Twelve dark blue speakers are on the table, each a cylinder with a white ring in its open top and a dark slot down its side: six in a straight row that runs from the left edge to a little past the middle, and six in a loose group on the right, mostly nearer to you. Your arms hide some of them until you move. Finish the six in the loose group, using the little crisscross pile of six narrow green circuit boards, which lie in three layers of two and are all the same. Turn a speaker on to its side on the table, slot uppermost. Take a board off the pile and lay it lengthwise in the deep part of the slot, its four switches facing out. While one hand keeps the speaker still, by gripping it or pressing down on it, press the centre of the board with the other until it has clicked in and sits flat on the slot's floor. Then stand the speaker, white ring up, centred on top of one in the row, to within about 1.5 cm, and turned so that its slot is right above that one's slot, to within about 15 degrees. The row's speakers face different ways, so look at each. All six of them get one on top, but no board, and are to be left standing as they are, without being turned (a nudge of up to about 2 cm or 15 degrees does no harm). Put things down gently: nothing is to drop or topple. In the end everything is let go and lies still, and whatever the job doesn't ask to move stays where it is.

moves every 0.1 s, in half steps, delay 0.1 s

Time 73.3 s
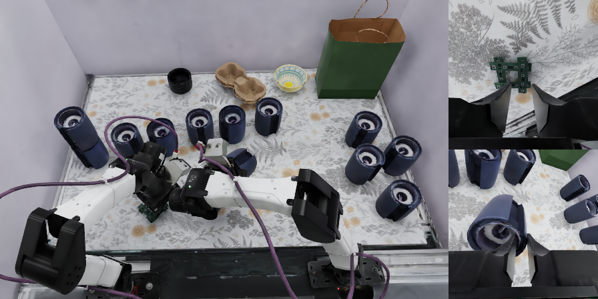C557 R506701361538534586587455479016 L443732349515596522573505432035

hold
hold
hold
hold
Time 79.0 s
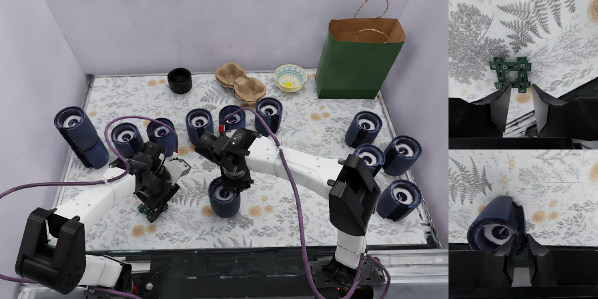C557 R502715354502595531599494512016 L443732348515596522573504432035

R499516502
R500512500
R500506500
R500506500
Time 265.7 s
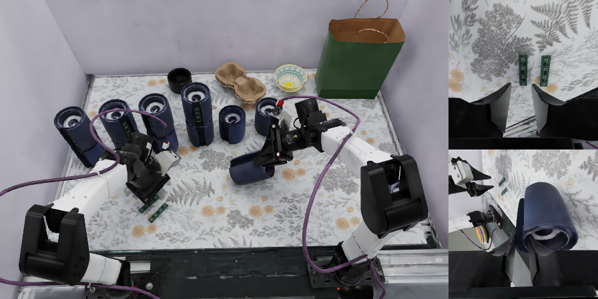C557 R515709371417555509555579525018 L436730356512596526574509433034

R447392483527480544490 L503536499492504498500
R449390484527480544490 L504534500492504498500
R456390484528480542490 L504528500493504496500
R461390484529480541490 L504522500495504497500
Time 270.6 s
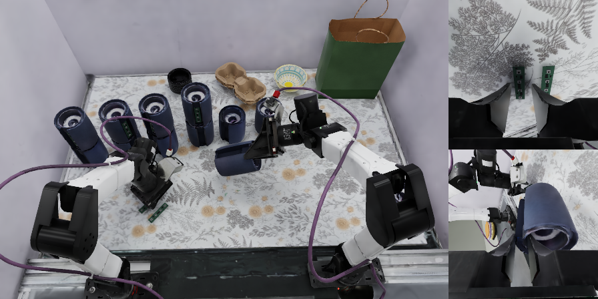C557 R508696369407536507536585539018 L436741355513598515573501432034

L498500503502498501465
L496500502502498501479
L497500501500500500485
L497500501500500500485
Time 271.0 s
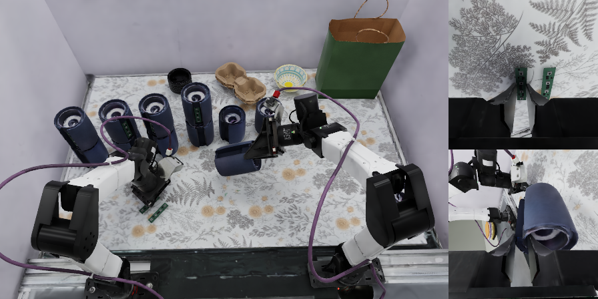C557 R508696369407536507536585539018 L436741355513598516574501433016

L497500501500500500485
hold
hold
L500490500
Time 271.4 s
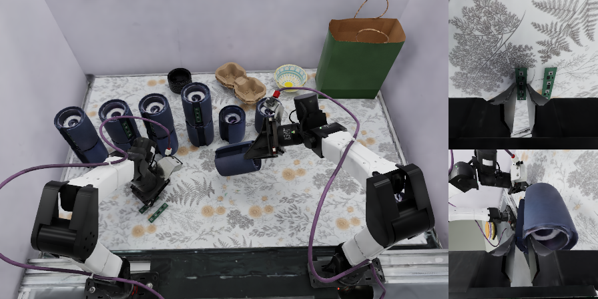C557 R508696369407536507536585539018 L435741355513598516575501434016

L500480500
L500468500
L502458501
L505444499506492501490
L511436497512484503490
L518440485516470505490
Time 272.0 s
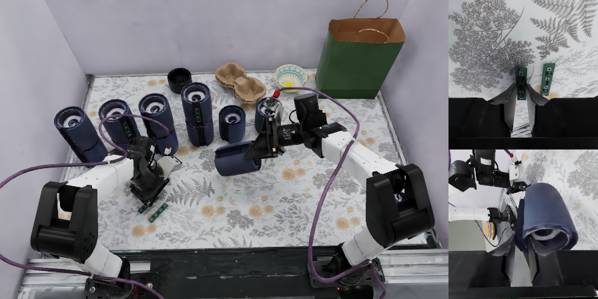C557 R508696369407536507536585539018 L435739354511598515576501435016

L525450478516458505490
L526468471511450504490
L519484465504442505490
L510488467502438504490
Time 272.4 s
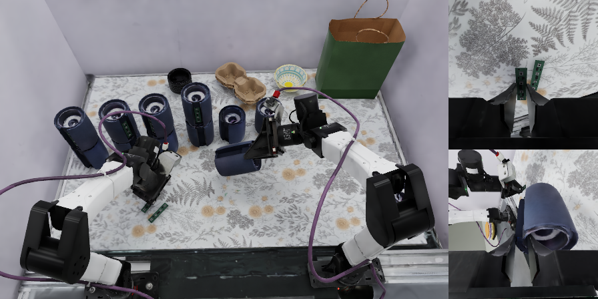C557 R508696369407536507536585539018 L439733353507597525585507448016

L507486472502436504490
R489500498500502504490 L504480474503436502490
R478500498499502509490 L502476478503438502490
R466504499501504514490 L498472483504438500490
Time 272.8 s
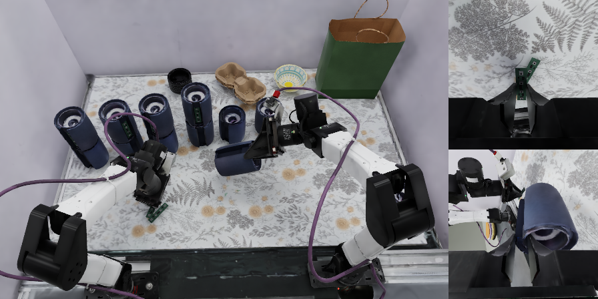C557 R508695370407535508535585539018 L441732349498597526596509474016

R456512492500504519490 L496468486504438500490
R452524490498504520490 L497462494506438501490
R450524494496506519490 L497454498509438501490
R449516500499508521490 L497448505509440501490
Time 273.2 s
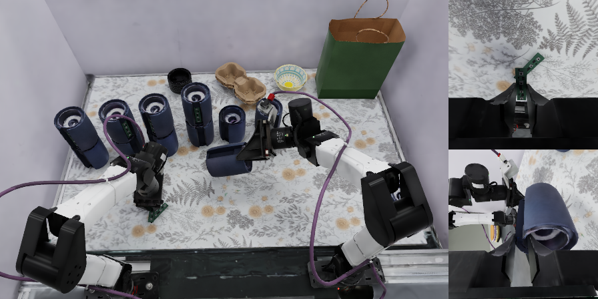C557 R501697368404528507529588537018 L440731346490597523599510503016

R449508505506510522490 L494446506509440501490
R445502507508512526490 L490444506509440501490
R441500509510514527490 L486446504509440501490
R436496511511516529490 L482446503507440500490
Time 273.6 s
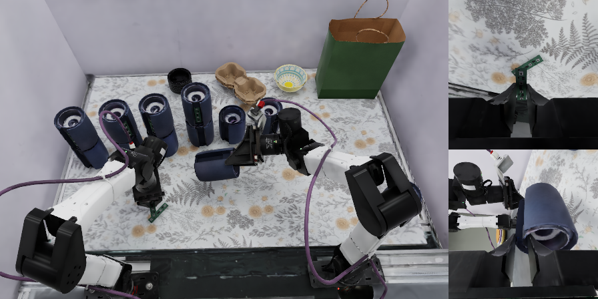C557 R493700367402521506522591534018 L440725348484596522595509529016

R432490513512518530490 L478446506507438500490
R430482517514518536490 L476442509507438500490
R429476518516520540490 L476442509507438500490
R431478522520522542490 L475446506504440500490
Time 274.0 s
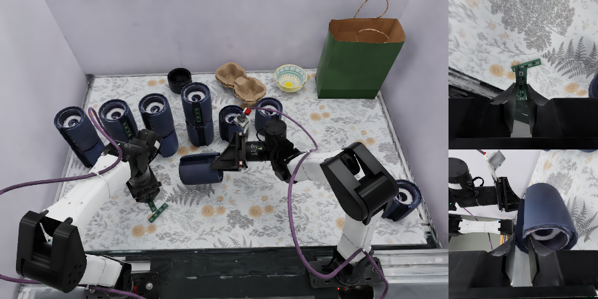C557 R482704366401512505513594532018 L438719349480596520583506555016

R434474526522524545490 L474448505503440499490
R452472530526526543490 L472452504501440498490
R468466535528526540490 L471454506499440497490
R487458539528526535490 L473456507499440497490
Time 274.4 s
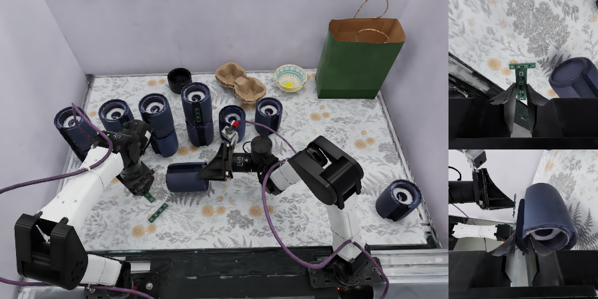C557 R473714364400505506507595530018 L436713352478596517565501576016

R495454536528524531490 L475456506498442496490
R496456535527522525490 L475460506499442495490
R498464531525522521490 L476462505498442492490
R498470531523522520490 L480466502496446491490
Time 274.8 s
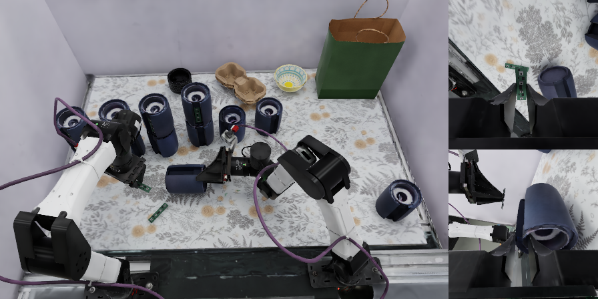C557 R472718365400502507505595532018 L432708355477597511541499591016

R498478531524520519490 L485468503497450489490
R496480530524520519490 L491474499496460491490
R496484530525520517490 L495478497498468492490
R499492530523522516490 L516486500497480494490
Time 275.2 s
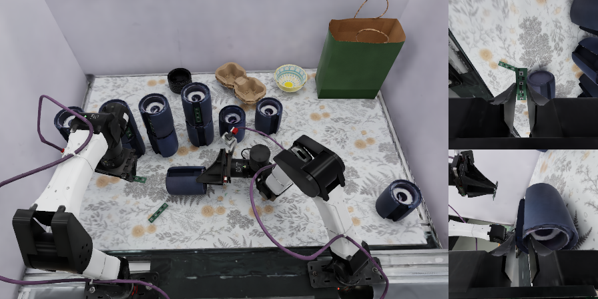C557 R472721365400502507504595532018 L428705358478597507518497598016

R500500528521522512490 L533492508498488496490
R500498528517522510490 L560502517499492497490
R502496529516522509490 L579508519500496500490
R503494527514524508490 L590510521504494500490
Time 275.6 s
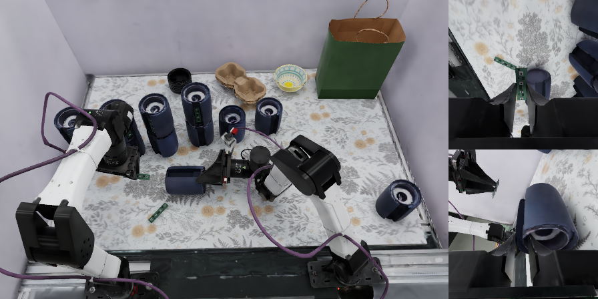C557 R472722365400499506501593536018 L434706360479598504513498599016

R503494527512524507490 L587510530506492501490
R503494527512524507490 L581508541508490502490
R503494527512524507490 L574506548508490502490
R503494527511524509490 L556502540508492502490
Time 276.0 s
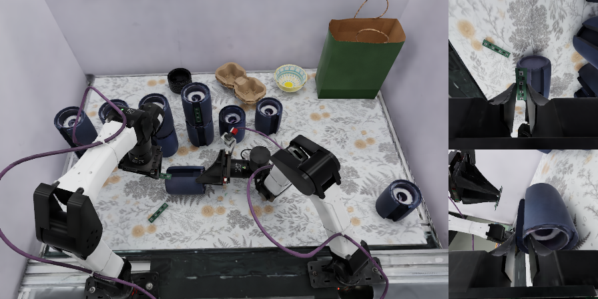C557 R471722365400499506501593537018 L446710363479598504512499599016

R503494527511524509490 L541502536505494503490
R503492527509522508490 L529500533503496502490
R504492525508522507490 L525500533
R505490526508520507490 L521502527
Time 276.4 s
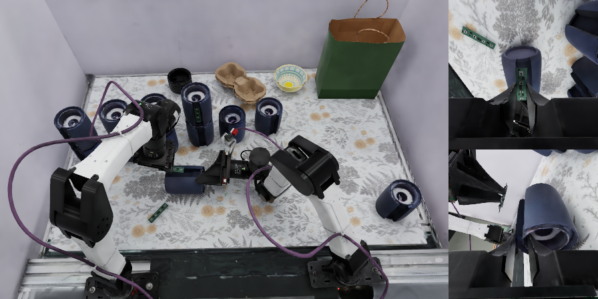C557 R471722365400498508501592539018 L454713370480598505510497599016

R505490526506518506490 L521500519499500502490
R504490525506514506490 L518494517
R504490521506512506490 L515496514
R503490518506510506490 L512502507
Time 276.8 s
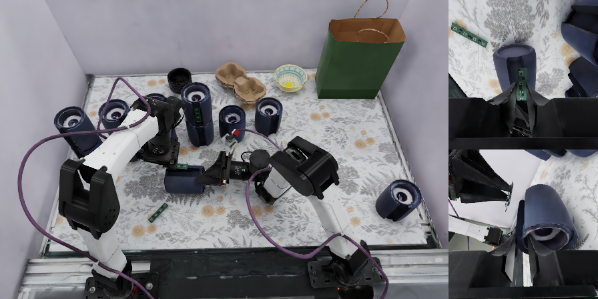C557 R471722366401497511502592539018 L455714373480598504509498600016

R503490515504508505490 L511504504500502500490
R503492511504504505490 L512506503
R503492506504504505490 L512504500
R503494506 L509502496
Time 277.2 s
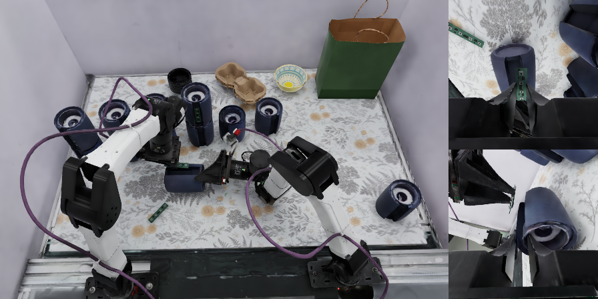C557 R471722367401496515502592540018 L456715374480598505509497600016

R502494504 L509500493
R503494502 L507500492
R503494499 L508500491495504501490
R503494499 L506500490495504501490
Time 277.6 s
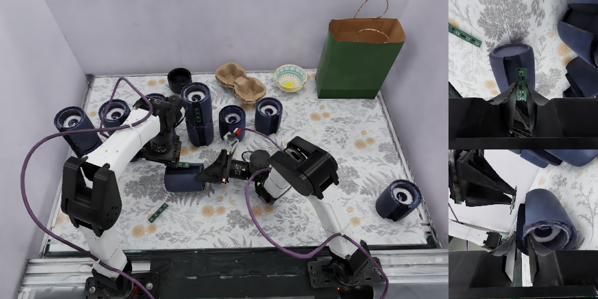C557 R471722368401496516503592540018 L456716374480598505509497600016

R503496499 L507500492
R503494499 L505494496
R503494499 L502492497
R503494499 L499492497
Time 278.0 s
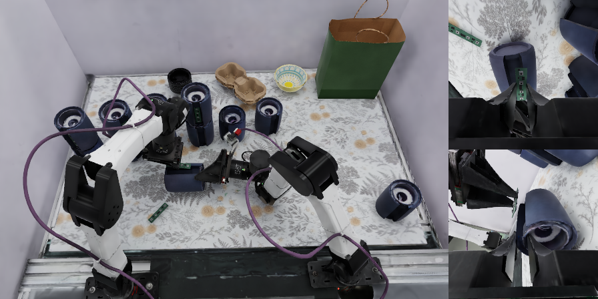C557 R471722368401496516503592540018 L457716374480598504510498599016

R503494499 L499496497
R503494499
R503494499
R503494499
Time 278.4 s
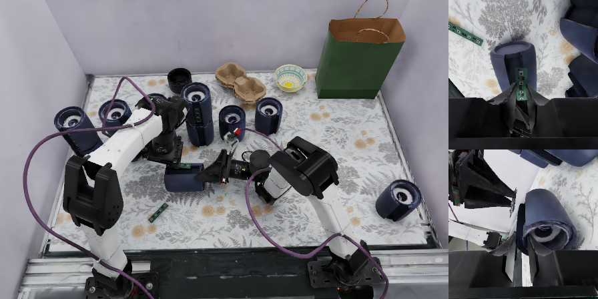C557 R471722368401496516503592540018 L457716374480598504511498599016

R503494499
R501494498 L499502497497496498490
R502494497 L499504497493492496490
R500496496 L500508493486486492490
R500494496 L499514490481482489490
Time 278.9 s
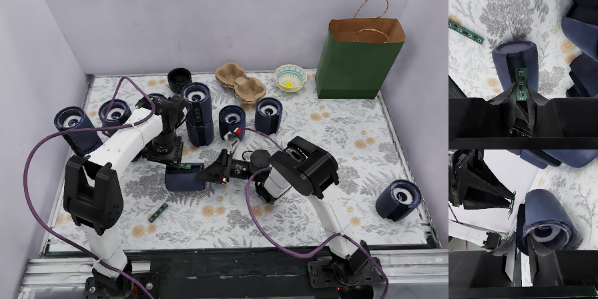C557 R471722368401496516503591540018 L458716373481598502510500599016

R500494496 L497514489481480489490
R500494496 L494512490483480490490
R500494496 L495506492490486494490
R500494496 L498502496493490496490
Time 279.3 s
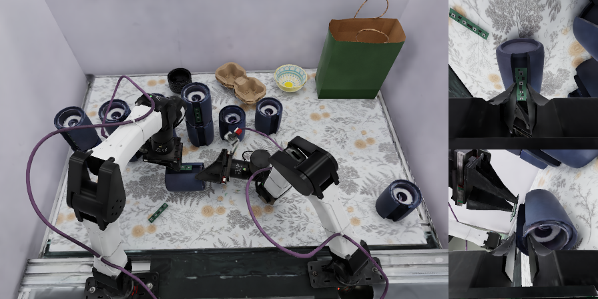C557 R471722369401496516503591540018 L458717372486599493504508600016

R500494496 L497500498497492498490
R500496496 L496502500498492499490
R500496496 L493502500498492499490
R500496496 L494504499498494499490
